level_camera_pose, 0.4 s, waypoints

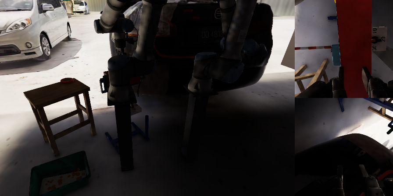R 499 431 1187, -69 59 42, -71 -65 -25, 27. L -186 384 1194, -1 100 1, 52 1 -85, 30. Camera 1096, 0 49 87, 100 0 0
R625608547431559542429435475027 L453596549499600501552501415030

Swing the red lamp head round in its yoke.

R625608547431559543429435475026 L455596547498600502556503418030
